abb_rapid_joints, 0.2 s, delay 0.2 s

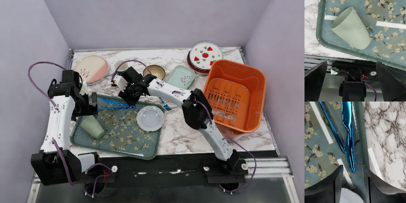R joints 50 136 119 -38 -12 -17, 342 153 65, 18 55 -81, 95 -33 -1, 35. L joints 6 70 67 -72 0 -1, 202 333 174, 24 5 -97, 15 -99 -1, 87. Camera -167 35 948, 49 0 -87, -1 -100 -1
T_ROB_R: MoveAbsJ [50.2,136.3,118.6,-38.1,-12.1,-16.7], vmax, fine, tool0;
T_ROB_R: g_MoveTo 35.2;
T_ROB_L: MoveAbsJ [6.3,69.9,67.1,-72.4,-0.4,-1.4], vmax, fine, tool0;
T_ROB_L: g_MoveTo 87.4;

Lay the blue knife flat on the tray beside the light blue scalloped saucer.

T_ROB_R: MoveAbsJ [50.9,138.7,122.7,-41.1,-12.3,-18.3], vmax, fine, tool0;
T_ROB_R: g_MoveTo 34.2;
T_ROB_L: MoveAbsJ [6.5,69.7,68.9,-74.1,0.2,-0.5], vmax, fine, tool0;
